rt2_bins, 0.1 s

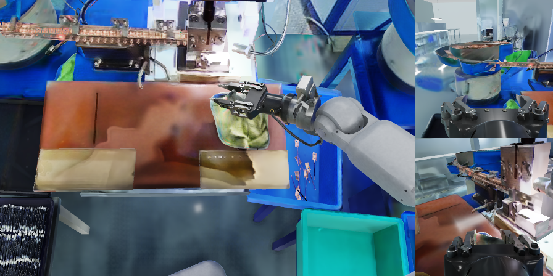R 543 -309 77, 68 64 -37, 66 -75 -9, 44. L 534 307 158, 92 -29 -26, -31 -95 -1, 88. Camera 146 -63 866, 34 -20 -92, -37 -93 7

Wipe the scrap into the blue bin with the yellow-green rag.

0 128 128 128 128 128 128 146 128 128 128 128 128 128 0
